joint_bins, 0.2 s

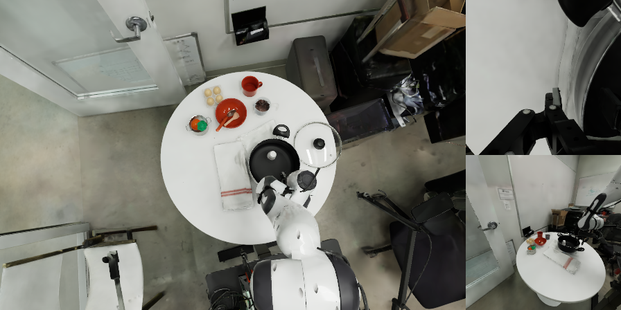R joints 0 37 -17 -131 35 163 27, 462 -185 97, -1 1 -100, 96 28 -1, 42. Camera 470 65 1287, 17 -4 -99, -27 -96 -1

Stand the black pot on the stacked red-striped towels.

129 128 127 128 130 128 126 123
